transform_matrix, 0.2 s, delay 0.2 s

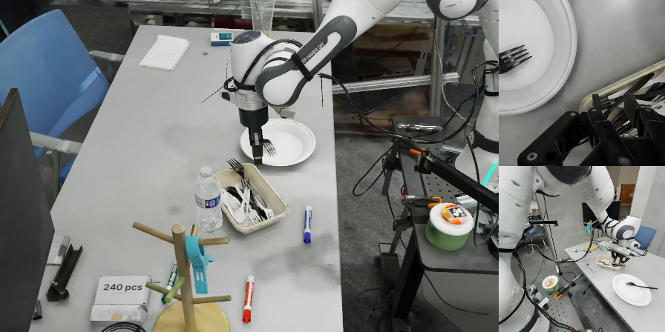R 615 34 98, -9 9 -99, -13 99 10, 33. Camera 579 1131 1071, 4 -74 -68, -100 -6 0
matrix: -0.988 -0.125 -0.095 0.615 -0.134 0.987 0.092 0.034 0.082 0.104 -0.991 0.098; gripper: 0.033

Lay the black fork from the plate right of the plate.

matrix: -0.863 -0.488 -0.128 0.613 -0.496 0.867 0.038 0.010 0.093 0.096 -0.991 0.101; gripper: 0.039
